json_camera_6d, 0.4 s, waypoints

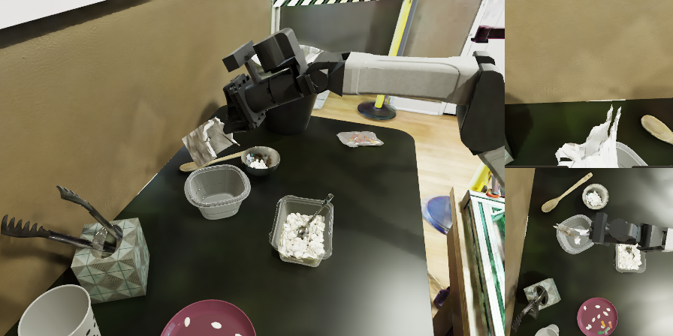R -51 -85 697, -81 19 55, 36 -57 74, 7. Camera 641, 0 -79 -61
{"arm": {"position": [-0.051, -0.085, 0.697], "rotation": [-0.454, -0.800, -0.392, 0.365, -0.568, 0.738], "gripper": 0.007}}

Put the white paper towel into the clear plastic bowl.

{"arm": {"position": [-0.050, -0.116, 0.699], "rotation": [-0.396, -0.821, -0.411, 0.408, -0.559, 0.722], "gripper": 0.000}}
